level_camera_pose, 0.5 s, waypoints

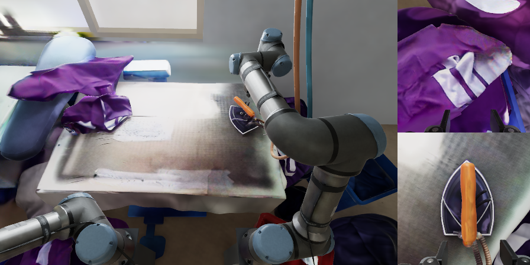R 292 756 759, 0 100 0, 86 0 51, 62. L -861 1115 -261, 0 100 0, -51 0 -86, 50. Camera 992, 2 83 56, 100 -2 0
R573689440500600500586500551062 L285779185500600500449500414050

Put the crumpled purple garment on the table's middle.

L292744222500600500445500416050
